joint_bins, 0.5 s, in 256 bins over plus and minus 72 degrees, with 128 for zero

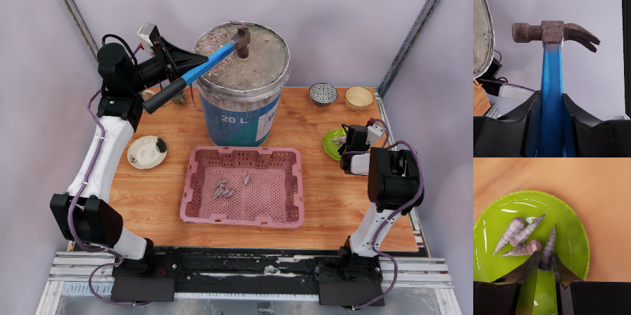R joints -5 106 44 26 19 27, 429 -385 25, 72 -39 -57, -58 -79 -20, 16. L joints -7 86 89 8 53 -88, 370 103 491, 50 -86 11, -20 0 98, 25. Camera -175 5 968, 51 3 -86, 2 -100 -2

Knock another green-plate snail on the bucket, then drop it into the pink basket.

129 118 139 106 117 135 0 128 128 128 128 128 128 0
